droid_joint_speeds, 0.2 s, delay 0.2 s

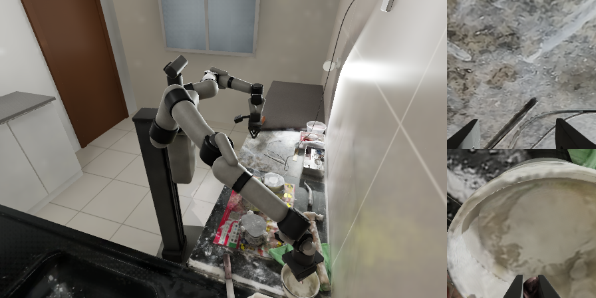R joints -64 44 -64 -26 -36 -52 -46, 502 -500 84, 5 -11 -99, 86 52 -1, 8. L joints -14 84 -7 -136 -15 -57 -85, 365 221 146, 0 -1 -100, 0 100 -1, 42. Torso joints 680. Base. Camera 310 -889 803, -8 82 -56, 100 10 0

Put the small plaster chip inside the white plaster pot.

[0.19, -0.01, 0.36, -0.03, -0.29, 0.03, 0.01, 1.00, 0.00, 0.00, 0.00, 0.00, 0.00, 0.00, 0.00, 0.53, 0.000, 0.000, 0.000, 0.00]
